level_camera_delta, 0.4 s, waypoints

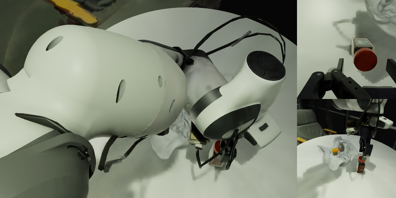R 197 740 307, -1 100 0, 17 0 99, 69. Camera 873, 0 85 52, 100 0 0

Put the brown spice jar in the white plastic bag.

R506532502500500499499
